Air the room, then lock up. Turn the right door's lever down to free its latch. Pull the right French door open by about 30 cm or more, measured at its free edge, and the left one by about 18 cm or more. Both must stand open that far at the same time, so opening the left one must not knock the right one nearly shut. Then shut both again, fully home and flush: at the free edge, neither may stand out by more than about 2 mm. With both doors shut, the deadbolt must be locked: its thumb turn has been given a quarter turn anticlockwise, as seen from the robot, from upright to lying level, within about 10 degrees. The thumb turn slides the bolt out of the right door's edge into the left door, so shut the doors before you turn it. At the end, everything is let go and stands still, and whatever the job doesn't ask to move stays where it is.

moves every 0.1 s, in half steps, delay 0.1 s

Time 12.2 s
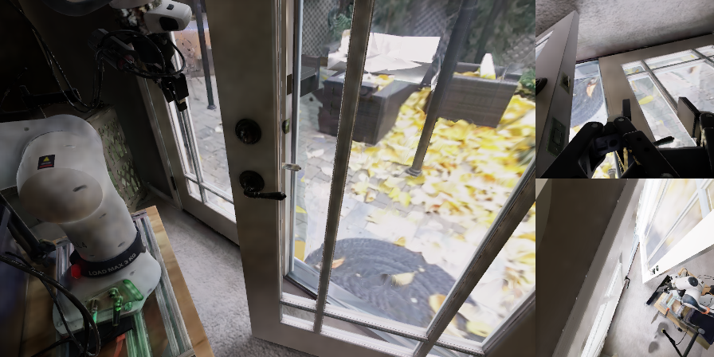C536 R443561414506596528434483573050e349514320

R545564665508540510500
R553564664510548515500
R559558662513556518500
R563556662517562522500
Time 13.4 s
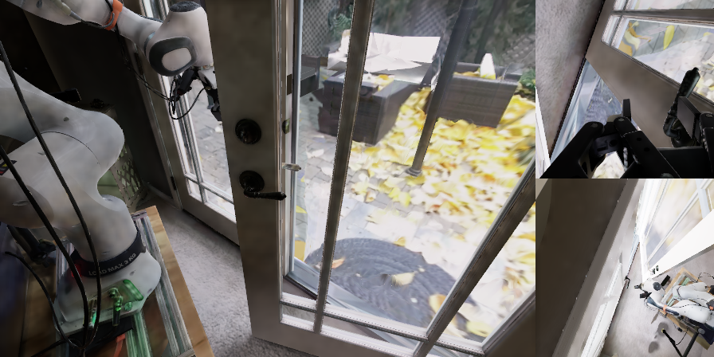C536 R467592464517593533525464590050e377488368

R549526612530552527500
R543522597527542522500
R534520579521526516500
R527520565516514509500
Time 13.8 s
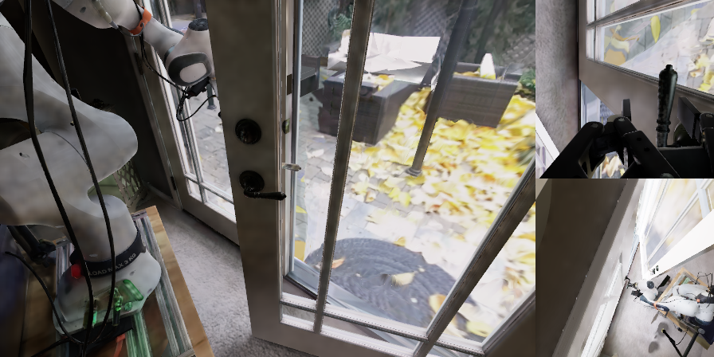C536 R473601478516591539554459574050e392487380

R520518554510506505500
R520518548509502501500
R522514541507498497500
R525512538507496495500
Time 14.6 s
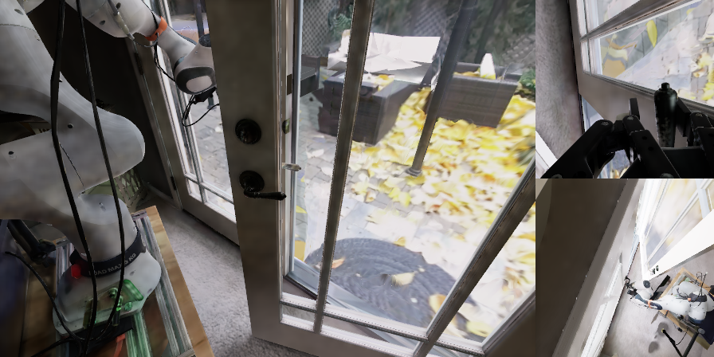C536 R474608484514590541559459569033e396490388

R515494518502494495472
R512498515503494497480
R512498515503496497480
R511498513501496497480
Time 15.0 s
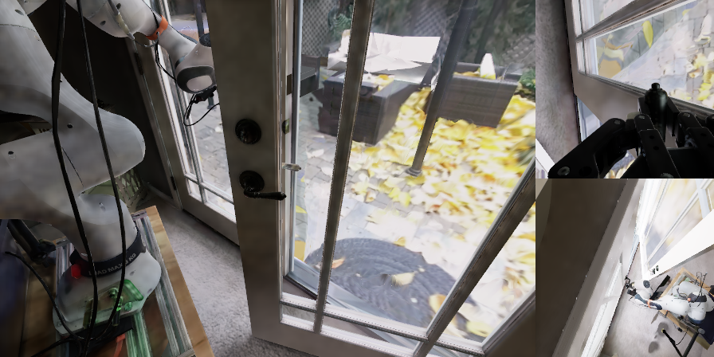C536 R475607485515589542558457570020e395490389

R511496511
R511496511
R511496511
R505496507
R501494502499502498490
R489496489499504498490
R476496475500506500490
R455496455500510500490
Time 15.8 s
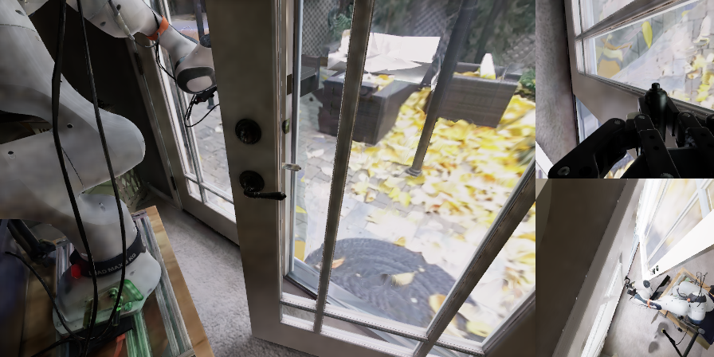C536 R475607485515589543557457570020e394490388

R435498435500514500490
R413502417501516502490
R400502405501518504490
R391502402502518506490
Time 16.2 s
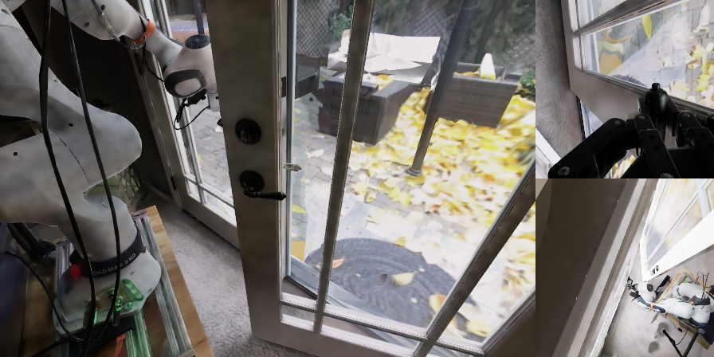C536 R469607478520589541560456566020e389489383

R387502404503518507490
R393502414503516507490
R401502424502516506490
R417502437500514506490e423516416
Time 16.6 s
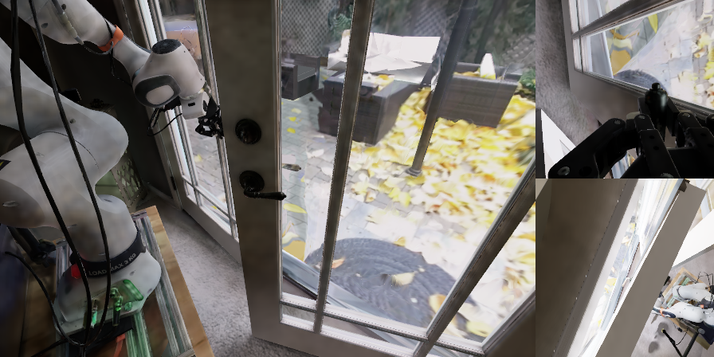C536 R454607465523589540566456560020e380487369

R427502448500514504490
R443502462500510504490
R457502471500508504490
R471500481500506504490
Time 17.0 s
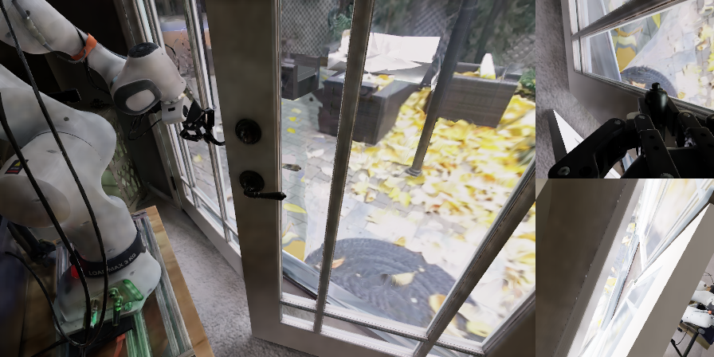C536 R444607458526588539570455556020e371489360

R481500488500504506490
R487500494498502507490
R490500495498502507490
R490500495498502507490
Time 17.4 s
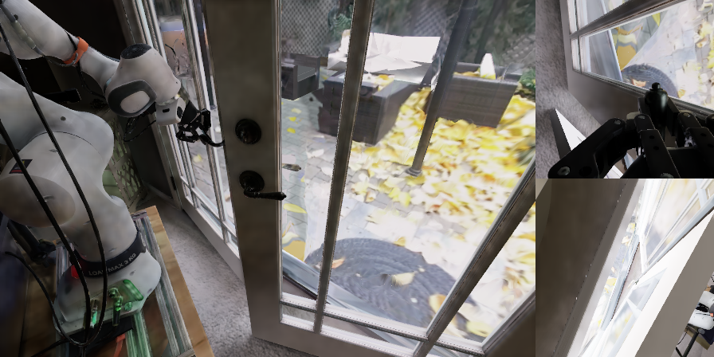C536 R443607457526588539570455555020e367491357

R490502495498502507490
R490502495500500506490
R492502496
R492502496
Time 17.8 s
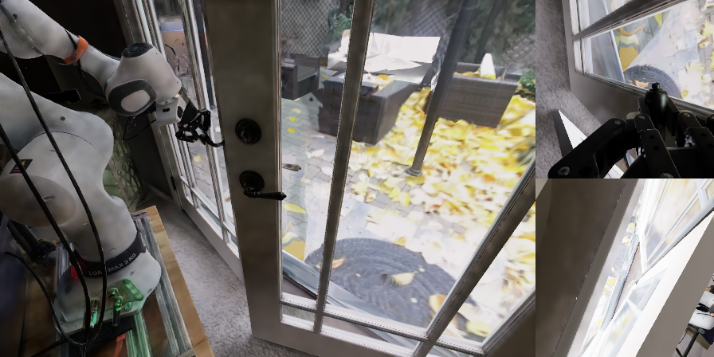C536 R443607457525589539571456555020e367491357

R495502498
hold
hold
hold
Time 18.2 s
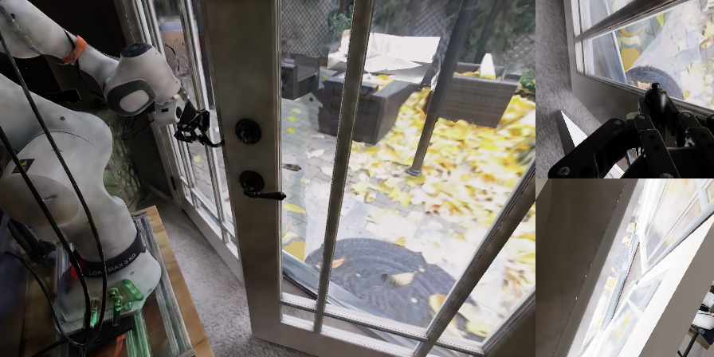C536 R442607456524589539572457555020e368490356

hold
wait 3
R506502504
R510502509
R522502518499496498490
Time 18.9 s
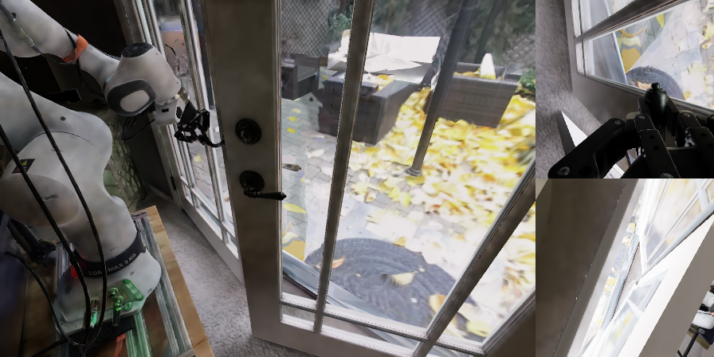C536 R442607456524589539572457555020e369490357

R535502525497494499490
R553502540497490499490
R568502551499488498490
R582500563499484498490
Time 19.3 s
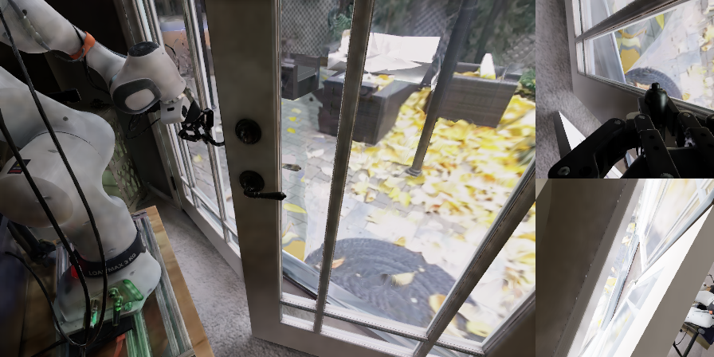C536 R447607459523589539570457557020e374488362

R589500571500484500490
R591500577500482500490
R592500579502482499490
R584500575502484499490
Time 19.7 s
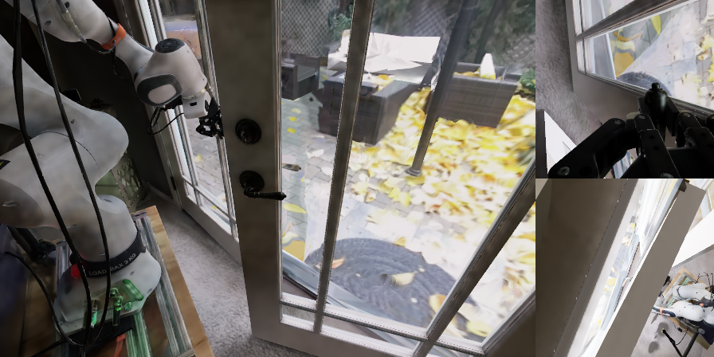C536 R459607469519589541565458563020e386486373

R575500570500484500490
R564502562499486498490
R558502557499488498490
R549502550499490496490
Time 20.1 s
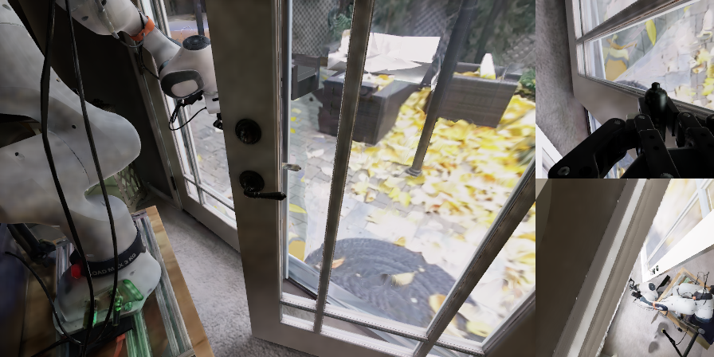C536 R468607478515589543561458567020e396486381

R545502547498492494490
R540502543498494494490
R536502540498494494490
R533502537498494494490
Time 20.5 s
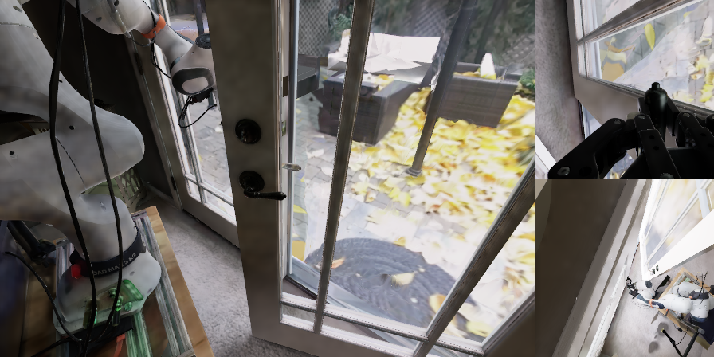C536 R472607482513589543559458569020e398488385

R532502535498494494490
R526502529499496496490
R521502522
R516502520
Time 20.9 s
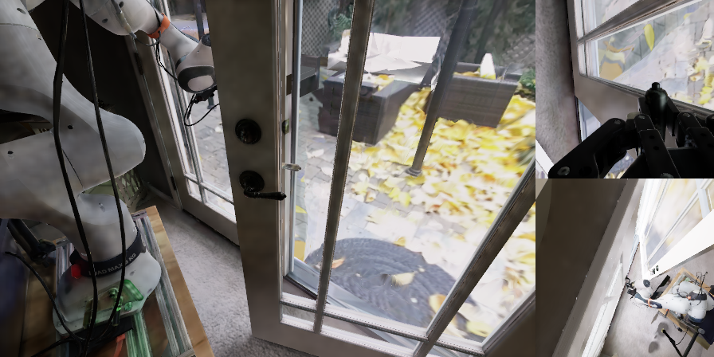C536 R475607484513590543558458570020e398489388

R515502516
R512502515
R512502515
R512502515
R512502515
R506496504499500498530
R498488494500500500530
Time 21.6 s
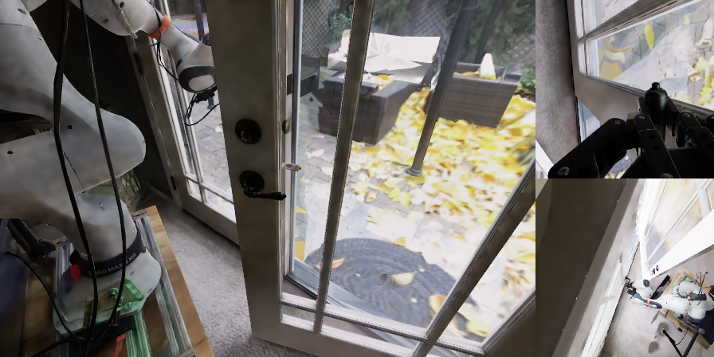C536 R475607485513590543558458570020e398489388

R495472487500500500530
R486466475498500501521
R475462462496498500513
R465464451494496500500
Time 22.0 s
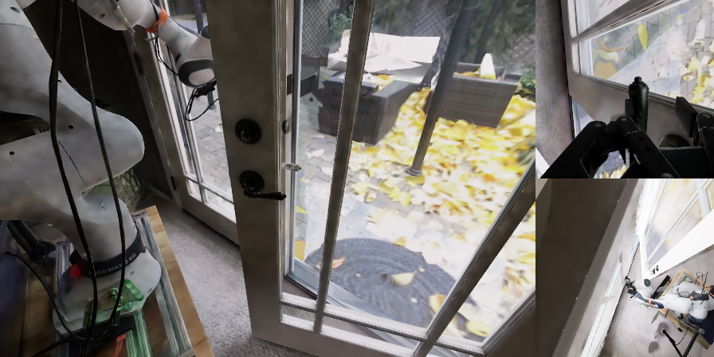C536 R476600485514588545556456570048e397488384

R451464437490490497500
R442460430489486493500
R423446414485478489500
R411428399481470484500
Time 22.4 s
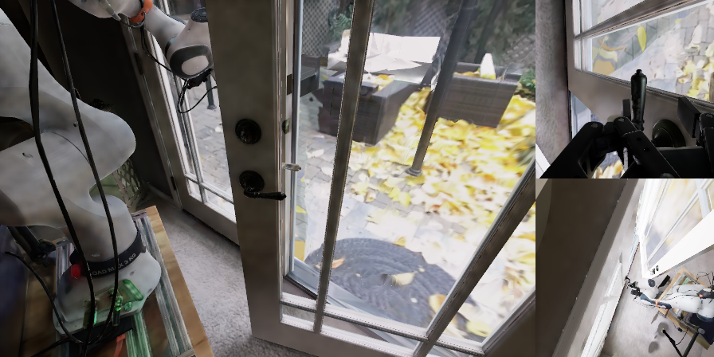C536 R470590477513589545550455574051e392483370

R406408386479460478500
R407388377479456472500
R407378366478452470500
R409376359479450472500
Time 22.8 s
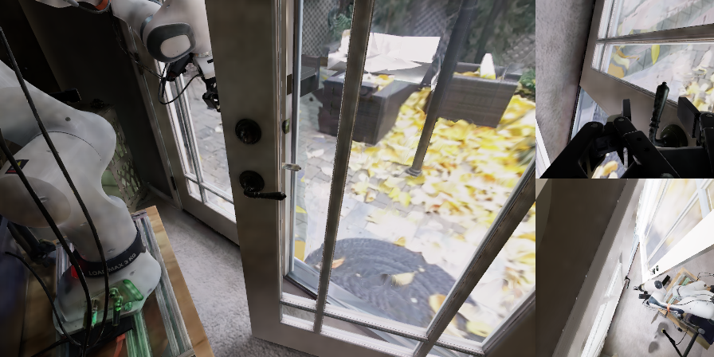C536 R457577465507591540529460587051e377486354

R414380351479446474480
R421386348481444477480
R432392342484440480484
R440396341485438482493
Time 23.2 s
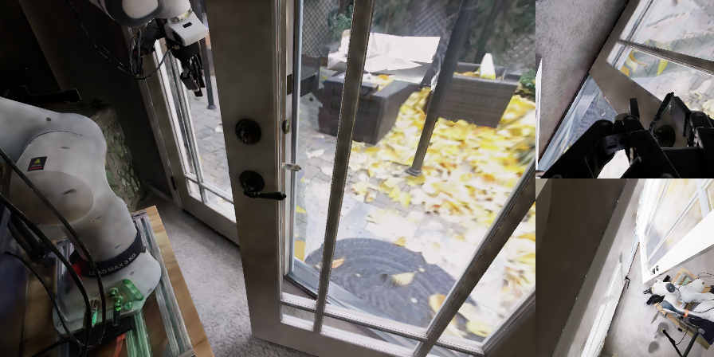C536 R446561449505594534502466594034e363494338

R453404336487438483500
R463410332488438485500
R483422329493440481500
R498432325497444480500
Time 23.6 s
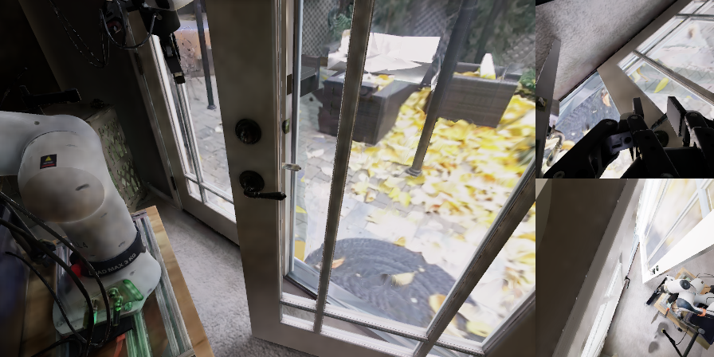C536 R442545423500596529466473590031e358503320

R520452326502448476500e478588401
R535470327507454474500e475600405
R557498338515460471500
R569518348521466471500
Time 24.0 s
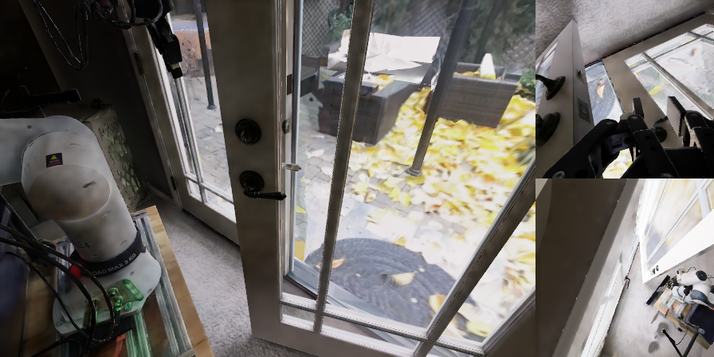C536 R450538399504595531443476579031e357511309

R584538372526474473500
R597546395529480476500
R602550430527488481500
R603550455525494486500
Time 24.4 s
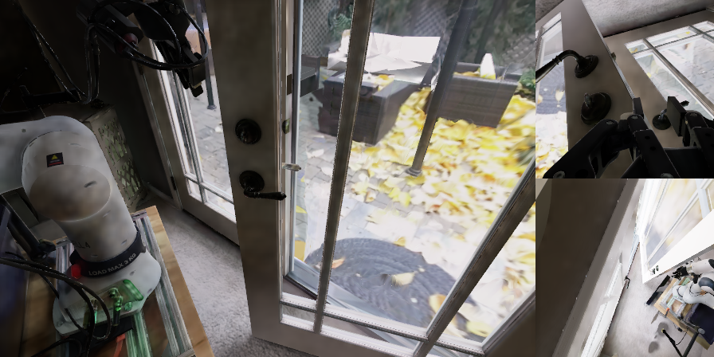C536 R463542382507590543433472569031e357517301

R590542483519500493500
R580536498512502498500
R563526508506504500500
R551516515
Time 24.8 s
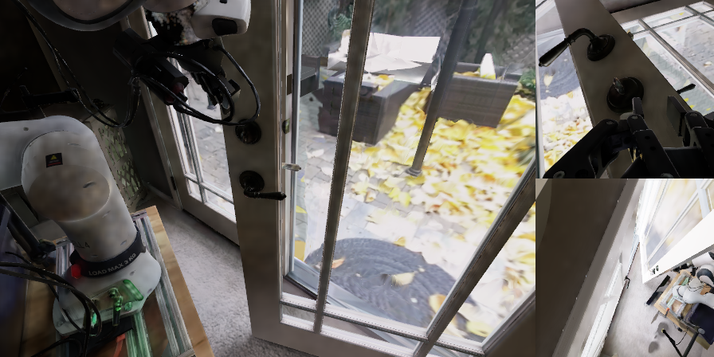C536 R477549379508585553433466566031e361514300

R534506522502502499500
R523496528
R515488529503502497500
R510482533505504496500
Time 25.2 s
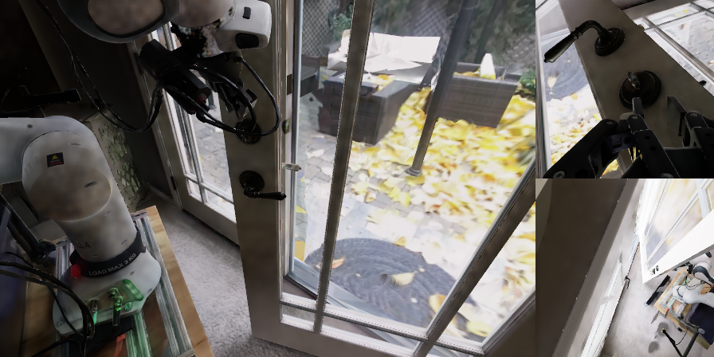C536 R483553381508585551434466567031e366508301

R506478532506504498500
R501478532506504498500
R499478526504504499500
R498478522
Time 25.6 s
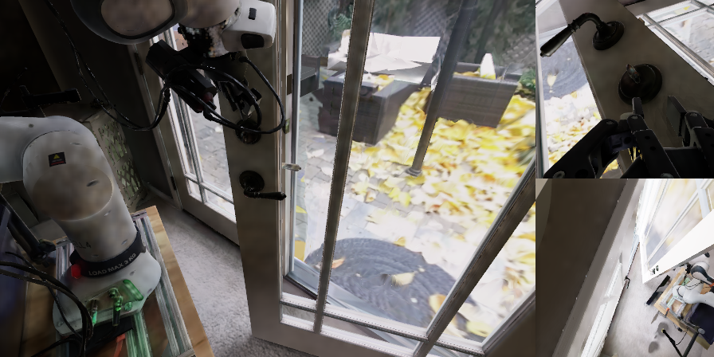C536 R484553383509585552435466568031e368506301

R496478518
R496478517506502498500
R495476515506502498500
R495476515506502498500
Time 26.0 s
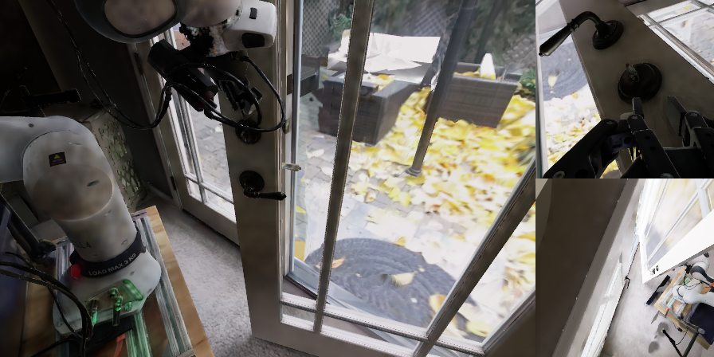C536 R484553384509585552435465568031e368505302

R494480513
R495486508
R495492504
R496496501
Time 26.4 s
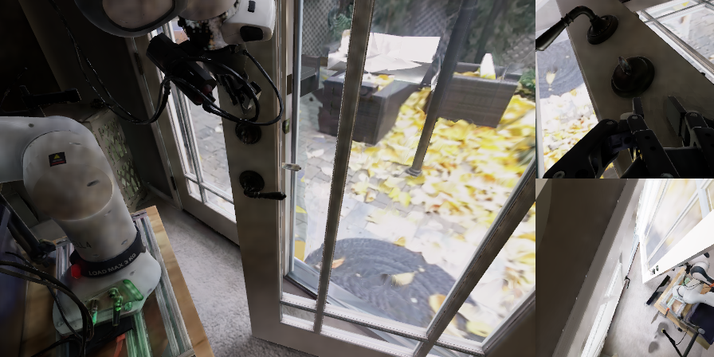C536 R484551386509585553435465568030e368505302

R496498500
hold
R497502499
R497506499
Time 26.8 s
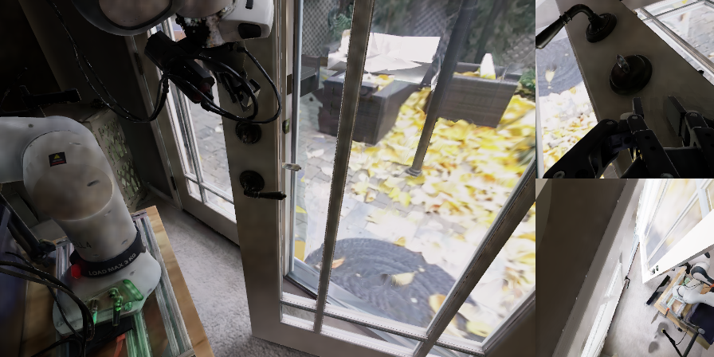C536 R484550386510584553435465568030e368506302

R497506499
R497506499
R497504499
hold
hold
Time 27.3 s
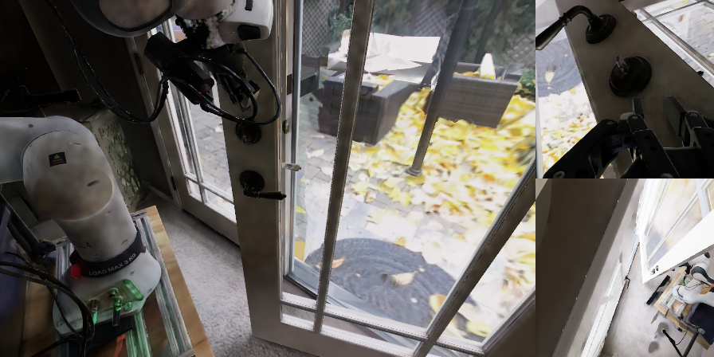C536 R483551386510584553435465568030e368506301

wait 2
R503500503
R505502507499500498500
R508502516499498496500
R511502524500496494500
R516502537498494490500
R520502548498492488500
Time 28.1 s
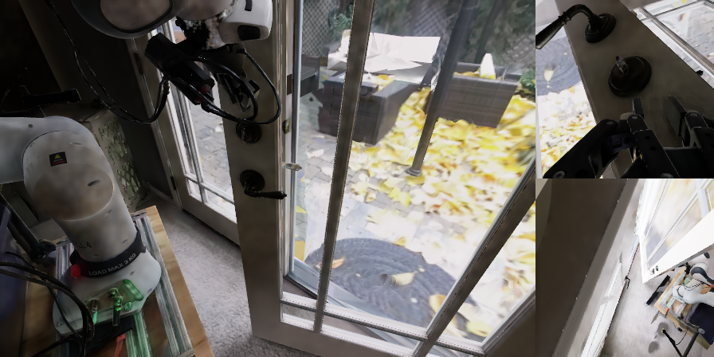C536 R484550388511584554434465567030e368506301

R526502563494490485500
R532504573494488483500
R540504590490486480500
R546506600490484478500
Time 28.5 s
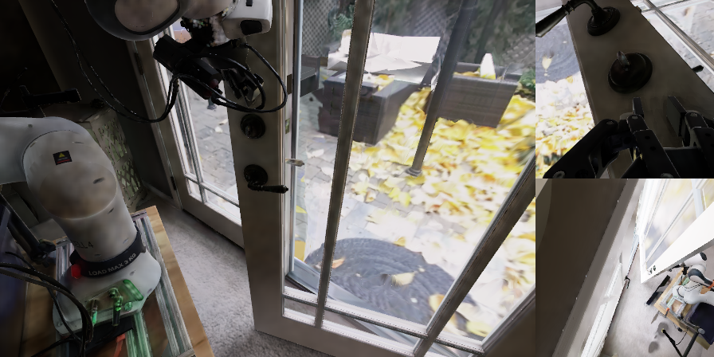C536 R486550394515583554430470565030e372504300

R556508616489482476500
R564508625489482476500
R573506631487482477500
R580506634485484478500
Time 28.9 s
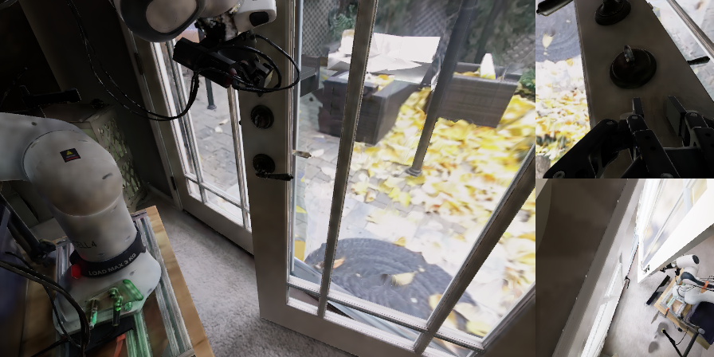C536 R492550409522582553423481561030e382495303

R587506636483486478500
R592508636484488480500
R594508631485492484500
R595510627486496486500
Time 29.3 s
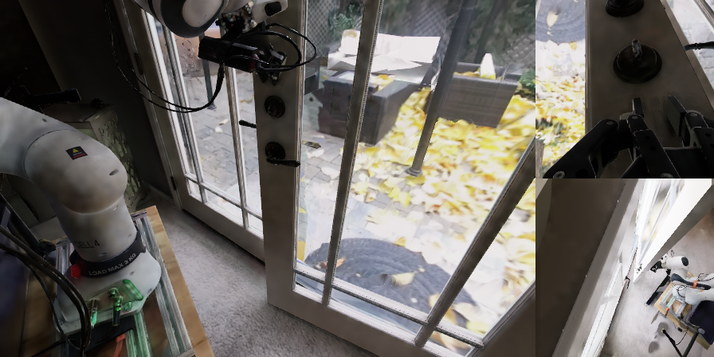C536 R501550427528582551419491558030e395484315

R590510616488500490500
R583508608489504493500
R574508594492506495500
R570506583492506496500
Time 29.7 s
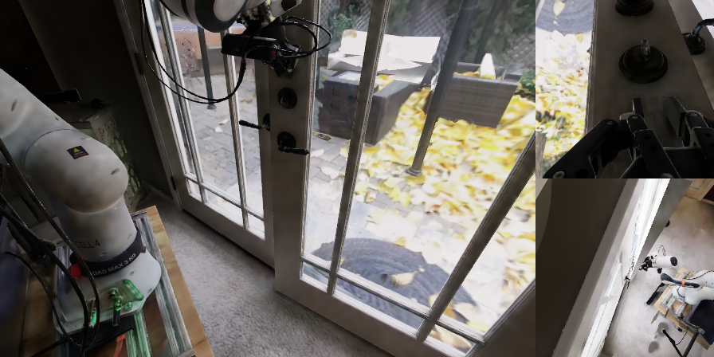C536 R512550443532582547419497559030e407478332

R562506569494506496500
R558506557494506496500
R552506549494506496500
R548506542494506496500
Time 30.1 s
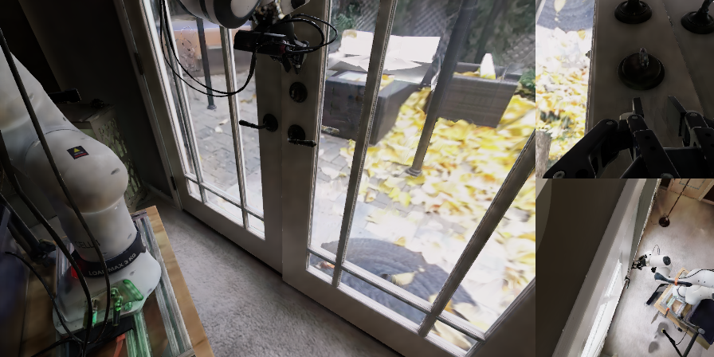C536 R517550451533582546421497562030e413476341

R543506535494504496500
R539508530494504496500
R536508527494502496500
R535508525494502496500
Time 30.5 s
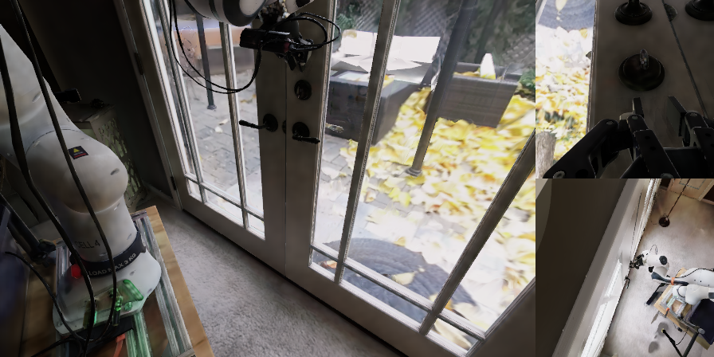C536 R521550455534582545423497563030e416476345

R533508524494502496500
R533508524494502496500
R529508521494502496500
R526508518494502496500
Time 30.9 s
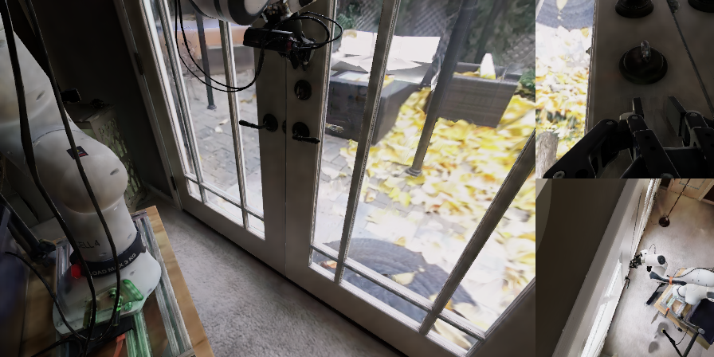C536 R523550458535582545424497564030e418476347

R524510512494500496500
R521510509494500496500
R521508509494500496500
R521508509494500496500
R521508509494500496500
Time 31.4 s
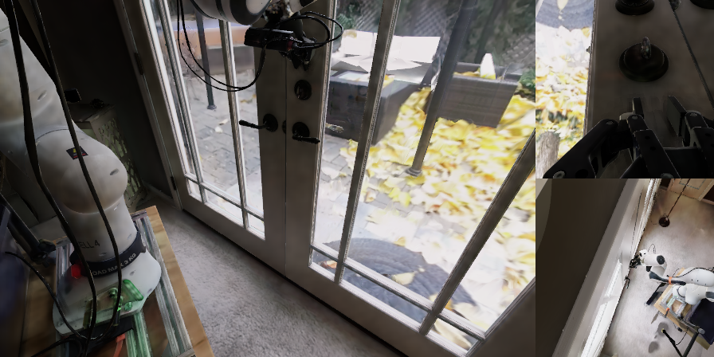C536 R523550458535583544424498565030e418476348

R519508510
R518506513
R518504513
R518504513
